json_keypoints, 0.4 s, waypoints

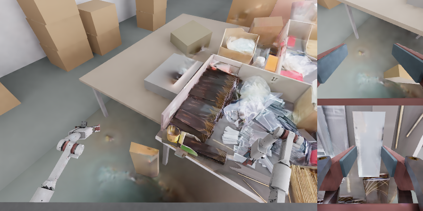R 471 -526 61, 0 3 -100, -88 47 1, 45. L 648 411 159, 75 3 -66, 3 -100 0, 78. Base. Camera 115 -2 955, 66 0 -75, 0 -100 0
{"right": {"points": [471.1, -529.4, 180.6, 499.9, -540.8, 60.2, 442.4, -510.4, 61.2]}, "left": {"points": [557.3, 407.7, 237.8, 649.2, 362.0, 158.6, 645.9, 460.2, 159.1]}, "base": [0.0, 0.0, 0.000]}

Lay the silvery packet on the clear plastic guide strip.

{"right": {"points": [407.3, -575.2, 191.0, 434.2, -589.5, 70.9, 379.8, -561.1, 71.0]}, "left": {"points": [557.4, 407.6, 237.9, 649.3, 362.0, 158.7, 646.0, 460.1, 159.2]}, "base": [0.0, 0.0, -0.004]}
